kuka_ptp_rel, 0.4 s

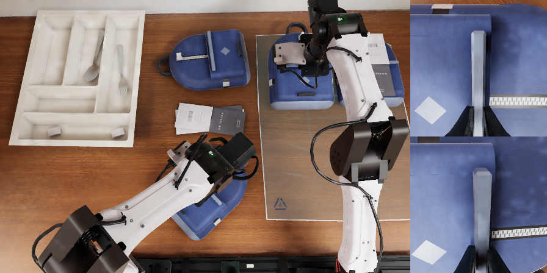R joints 9 146 143 -73 3 -86, 545 -175 99, 25 -1 -97, 97 6 25, 10. L joints -45 91 61 -60 -10 -91, 213 83 92, 11 12 -99, 72 -69 -1, 9. Camera 59 55 896, 32 3 -95, 5 -100 -2

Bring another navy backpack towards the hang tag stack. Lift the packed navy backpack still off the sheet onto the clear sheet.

R: PTP_REL {A1 0.03, A2 1.82, A3 2.73, A4 -0.91, A5 0.00, A6 0.04}
R: GRIP(5.5)
L: PTP_REL {A1 -0.17, A2 0.10, A3 0.06, A4 0.22, A5 0.50, A6 -0.15}
L: GRIP(0.0)
